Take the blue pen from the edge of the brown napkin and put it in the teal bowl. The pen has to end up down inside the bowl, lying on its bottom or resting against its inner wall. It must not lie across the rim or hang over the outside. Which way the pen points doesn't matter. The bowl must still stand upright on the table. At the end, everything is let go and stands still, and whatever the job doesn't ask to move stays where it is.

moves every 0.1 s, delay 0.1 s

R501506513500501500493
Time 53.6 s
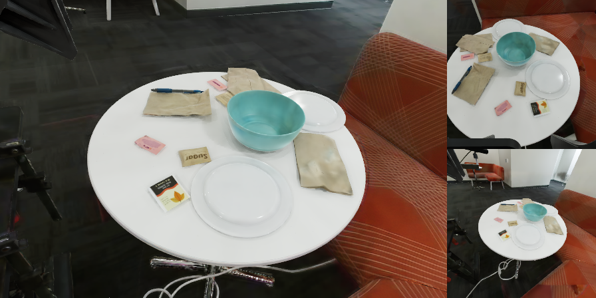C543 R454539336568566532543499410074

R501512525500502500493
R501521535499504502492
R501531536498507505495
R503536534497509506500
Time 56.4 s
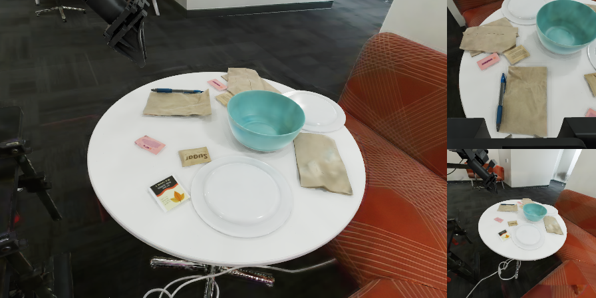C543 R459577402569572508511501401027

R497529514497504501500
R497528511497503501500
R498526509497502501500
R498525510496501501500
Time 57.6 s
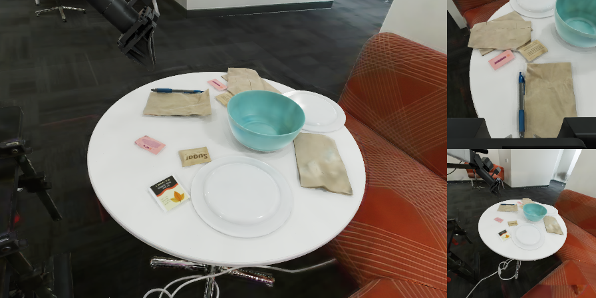C543 R460586414570571507507502400027

R495519498495500501500
R495518497495501501500
R495518497495501501500
R495519497495500501500
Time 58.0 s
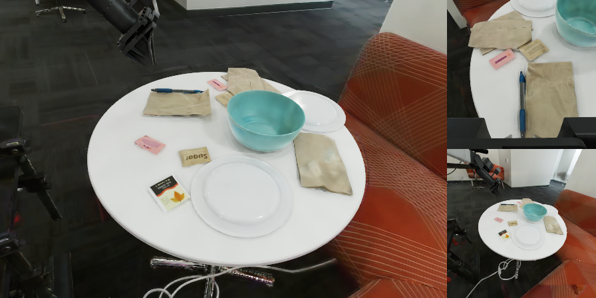C543 R460586414570571506507502400027

R495518498496500502500
R496512498497500501500
R499505498
hold
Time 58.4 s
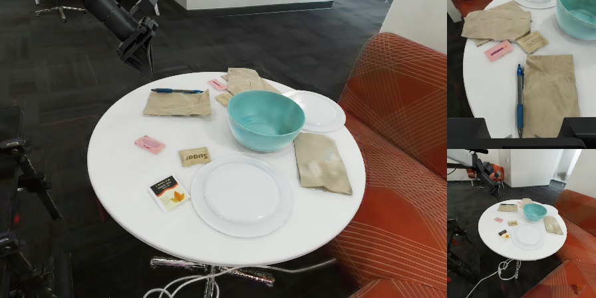C543 R459591414569572503507498400027

hold
hold
R510505502
R519510503500499500500
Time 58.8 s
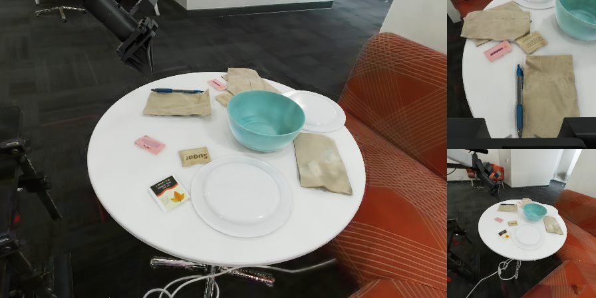C543 R459591413569572503507498400027

R518510503
R518514501
R519515500500498501500
R519514501
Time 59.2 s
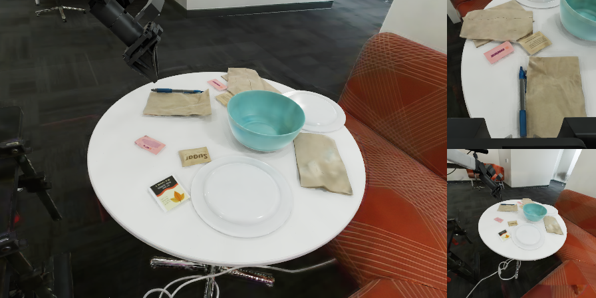C543 R462595415570572503507498400027

R513510500500497502500
R510509500499497502500
R508508502500497501500
R508508502
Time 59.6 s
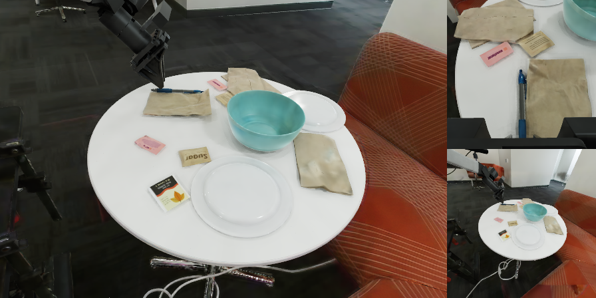C543 R466598415570572503507498400027

R508510500
R507510499
R507511498
R507511499
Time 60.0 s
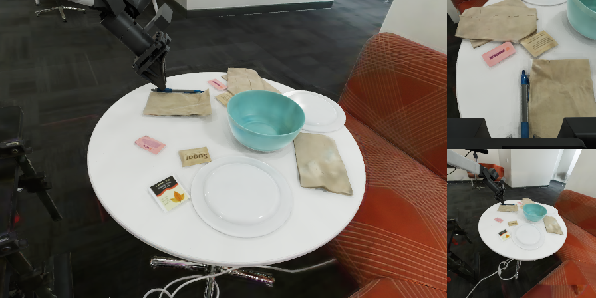C543 R466600416570572504508498400027

R507508499
R506506499
R506505498
R505505498
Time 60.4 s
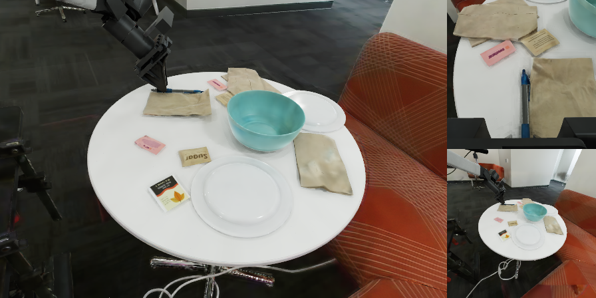C543 R467602416570571504508498400027

R505504498
R505504498
R504504498
R503503499
hold
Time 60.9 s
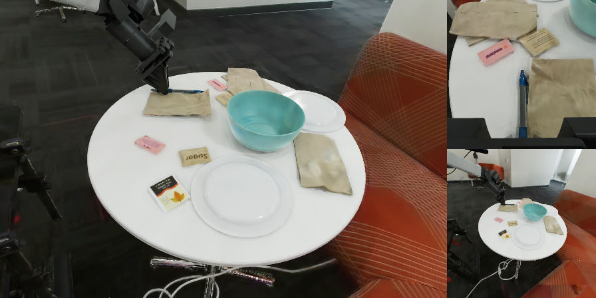C543 R468603415569572504509498400027

R500499502
hold
hold
hold
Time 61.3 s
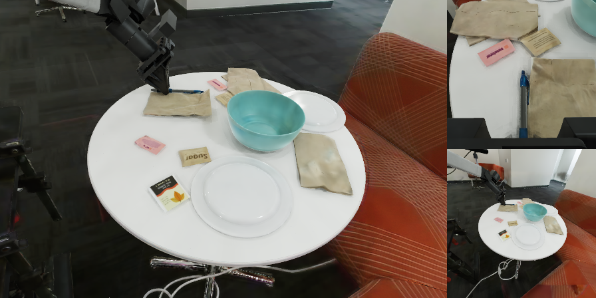C543 R468603415569572505509498400027

hold
R500499500500500500472
R500500500500500500472
R500500500500500500486
R500500500500501500491
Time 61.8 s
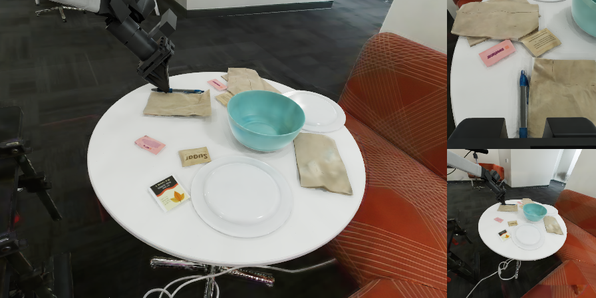C543 R468603415569572505509498400009

R500500500500500500491
R500500500500500500491
hold
hold
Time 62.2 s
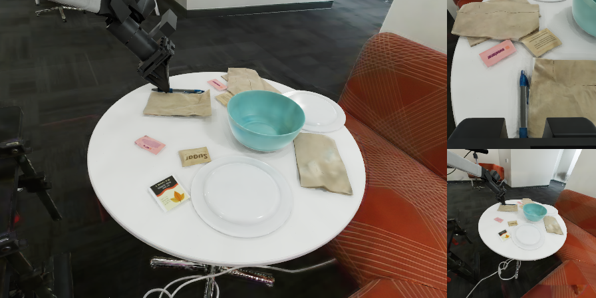C543 R468603416569572505509498400009

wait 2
R502489503502500499491
R504479507504500498491
R511459510507500496491
R516441513510499494491
R527431506511498494491
R534426497510496495491
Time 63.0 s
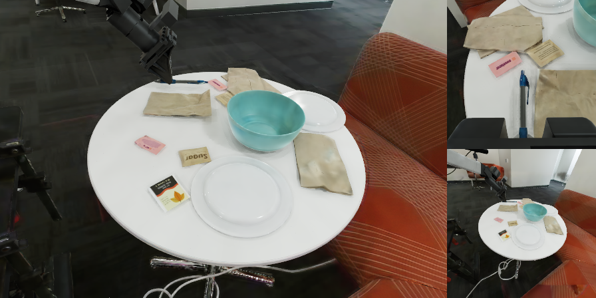C543 R471596418571570509510503401009

R538428488508494495491
R539431483507493495491
R535436483506491495491
R532443484505490495491
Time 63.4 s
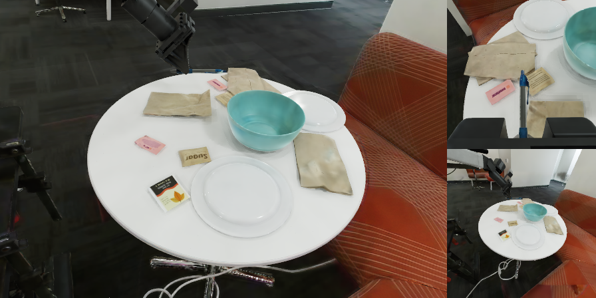C543 R483586413571569514512507401009

R531449483504489494491
R531451481503489494491
R531455477502488494491
R530458474501488495491
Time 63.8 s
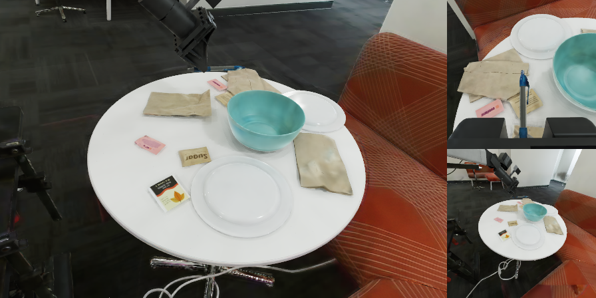C543 R494581406570569519520508402009

R530460473501488494491
R528463472501488494491
R527465472500488494491
R524469471499488495491
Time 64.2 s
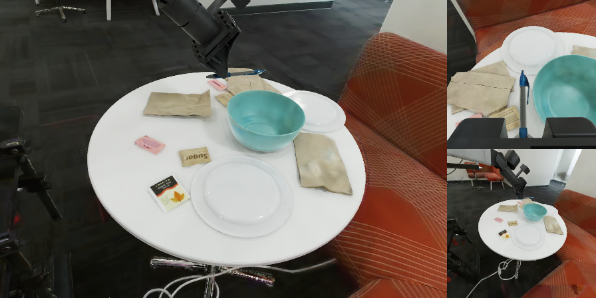C543 R506578395569568525528507404009

R523476470498488495491
R522478473499488494491
R519481477498489495491
R508484485498491497491
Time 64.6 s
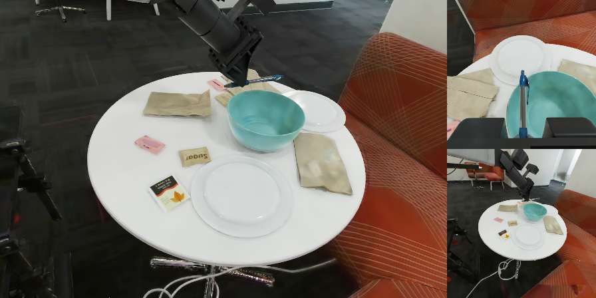C543 R515577385569566529536504407009

R505486490499492497491
R505488491499493497491
R505490491499494497491
R504492492499495498491
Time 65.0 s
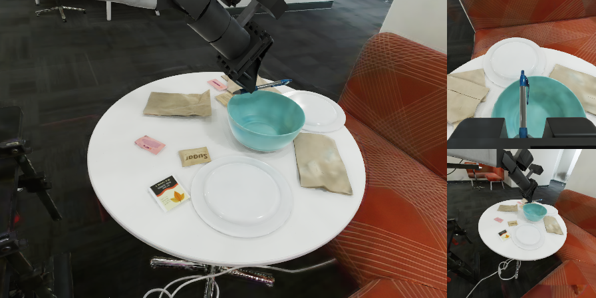C543 R518577380568566532541502409009

R504493490499496499491
R504495490499497499491
R504496492499497499491
R503497493499497499491
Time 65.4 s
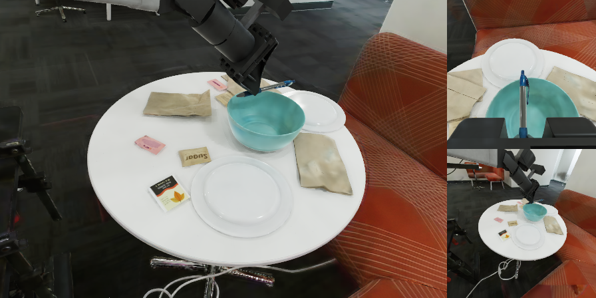C543 R520577377568566534544501410009

R503499494499497499491
R503499494
R502499496
R501499498
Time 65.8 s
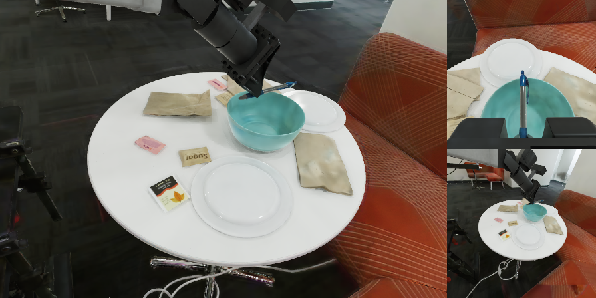C543 R521577376567566535545501411009

hold
hold
hold
R501511497499499500491
R503523494499500501491
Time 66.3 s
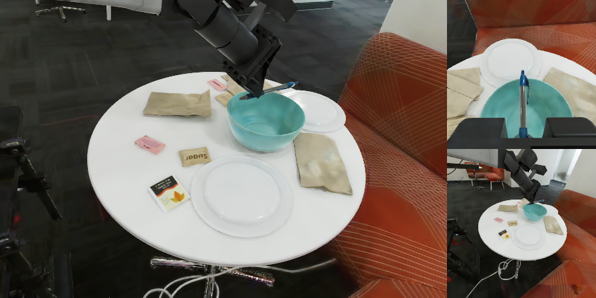C543 R522576376568565535546500411009

R500534493498500504491
R497539492497500506491
R497538495497500506491
R495532496497500505491
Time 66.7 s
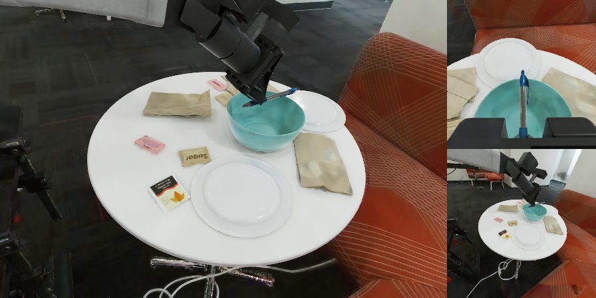C543 R523581374568565535546500411009

R495528497497500505491
R496524498498500504491
R496523498498500503491
R496522498498500503491
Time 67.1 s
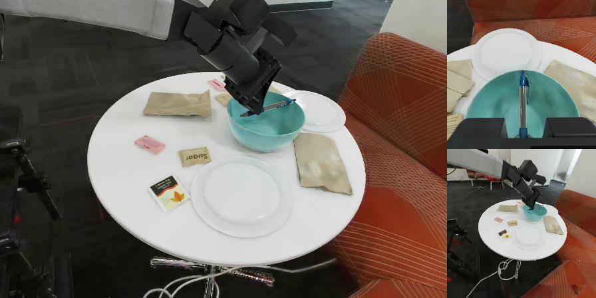C543 R523586374566567535546500411009

R495521498498500503491
R495522498498500504491
R495525497498500504491
R495525497498500504491
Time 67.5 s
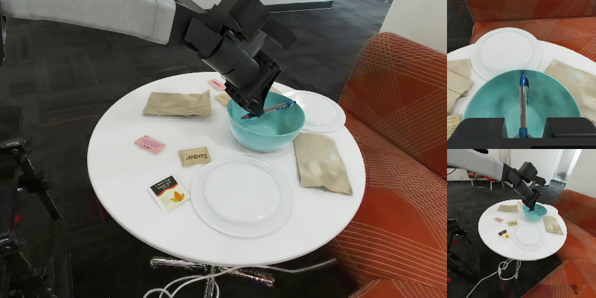C543 R523588374566566535546500411009

R495521497498500504491
R495518497498500504491
R495516497498500503491
R495514498498500503491
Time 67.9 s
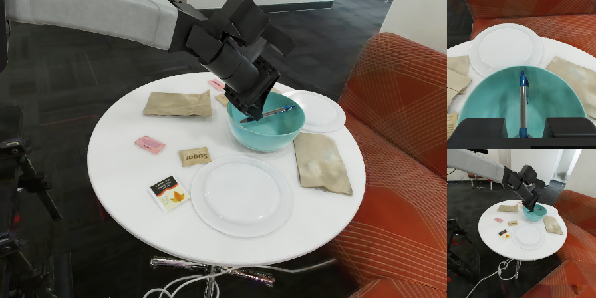C543 R523591374566567534547500411009

R495513497499501503491
R496512498
R496510498
R499505499
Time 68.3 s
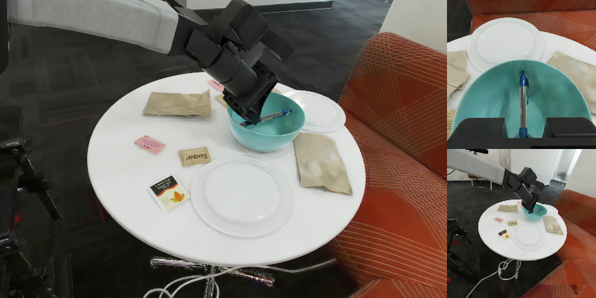C543 R522593374564569534547500412009

hold
hold
hold
R500499501500500500515
R500499501500500500515
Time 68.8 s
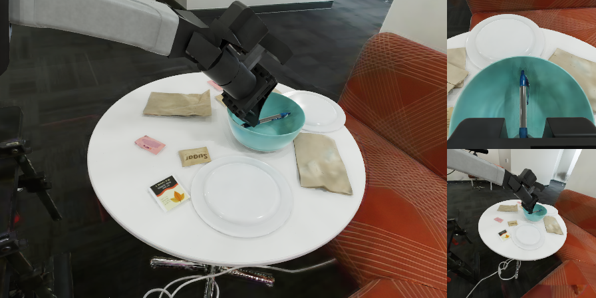C543 R522594374564569534547500412009

R500499501500500500514
hold
hold
hold
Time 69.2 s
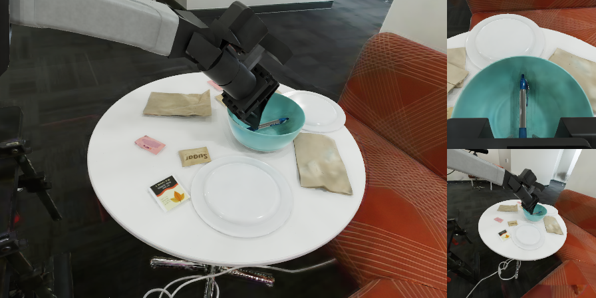C543 R522594374564569533547500412024

R501498501
R501498501
R501497501
R505484503502500497500
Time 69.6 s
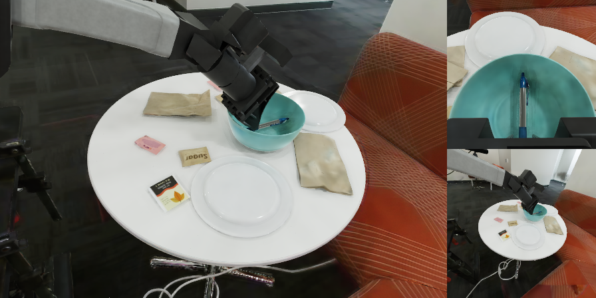C543 R522595373563570533547500412024

R510472505503500494500
R514455507504500492500
R515442508505500490500
R513441507505500490516
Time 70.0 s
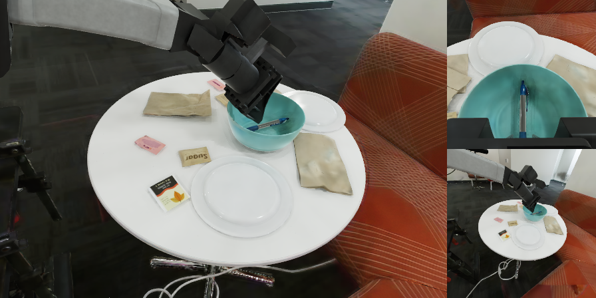C543 R524588375566567535547500411024

R509446505504500492516
R504462502503500495507
R505473502503500495500
R502488501
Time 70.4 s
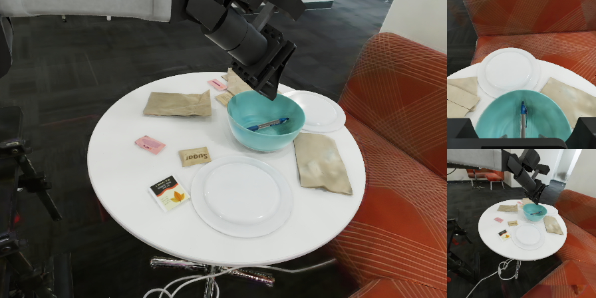C543 R527576376570561537546500411041

R501489501
R501489501
R501489500
R501489500
R501490500
R501490500
R500491500
R500491500
R500492500
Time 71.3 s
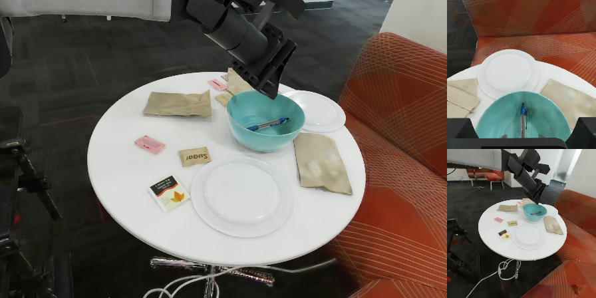C543 R527575376571560537546500411041

R499493500
R499493499
R499493500
R499495499
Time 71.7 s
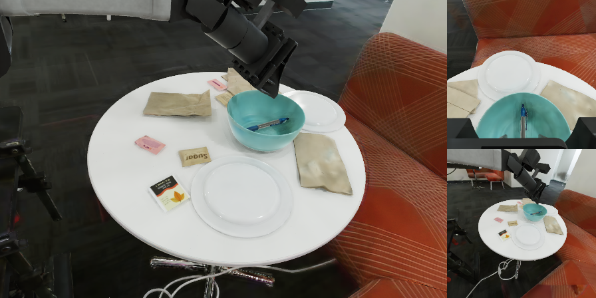C543 R527574376571560537546500411041

hold
R499504499
R499506500
R499506499
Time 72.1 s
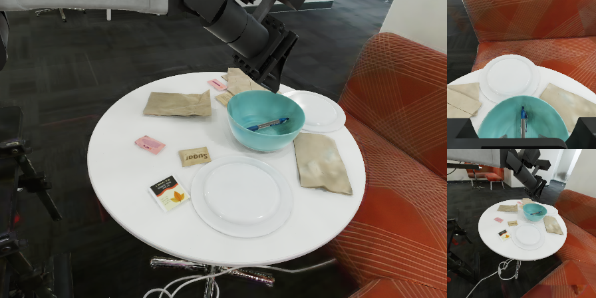C543 R527572376572559538546500411041

R500505500
R499505500
R500504500
R500504500
R500503500
R500503500
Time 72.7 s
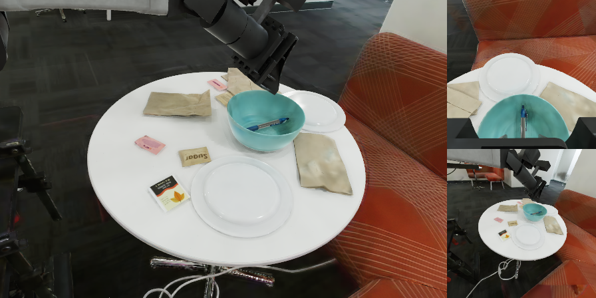C543 R527572376571559537546500411041

R500503500
R500503500
R500503500
R500502500
R500502500
R500503500
R500502500
R500502500
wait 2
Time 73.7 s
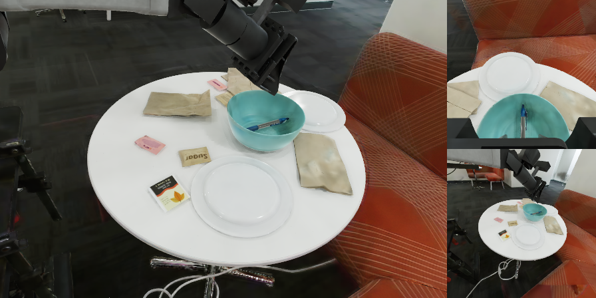C543 R527573376571560537546500411041

hold
hold
hold
hold
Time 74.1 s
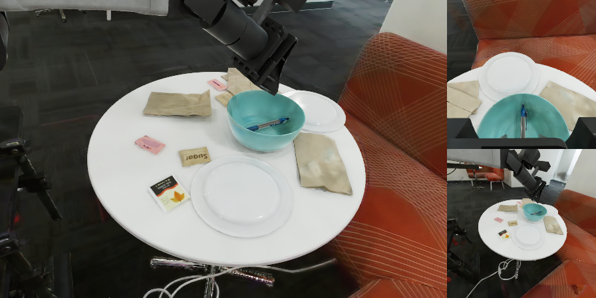C543 R527573376571560537546500411041

done
